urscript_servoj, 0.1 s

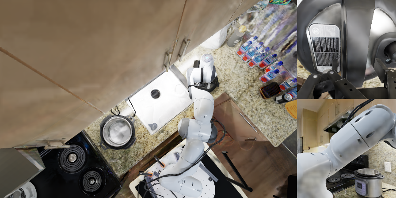R joints -57 56 2 -62 -20 119 101, 384 -681 233, -23 -15 -96, 55 -84 0, 60. Camera 300 -9 1690, 17 -14 -98, -64 -77 0
servoj([-1.0003, 0.9850, 0.0361, -1.0738, -0.3435, 2.0715, 1.7561])
rq_move(50)

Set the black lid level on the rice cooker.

servoj([-1.0001, 0.9670, 0.0389, -1.0924, -0.3462, 2.0702, 1.7565])
